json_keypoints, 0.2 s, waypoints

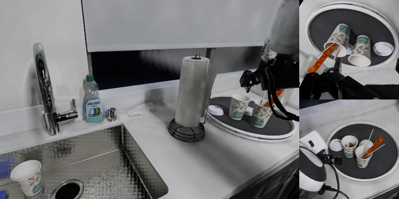R 493 -20 249, 37 -48 -80, 55 81 -23, 88. Camera 134 561 449, 83 -35 -42, -37 -93 5
{"arm": {"points": [448.8, 37.3, 344.7, 464.0, -63.6, 261.6, 522.9, 23.5, 236.9]}}

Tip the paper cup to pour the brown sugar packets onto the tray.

{"arm": {"points": [468.3, 27.4, 304.6, 488.4, -78.4, 229.1, 555.1, 4.0, 208.5]}}
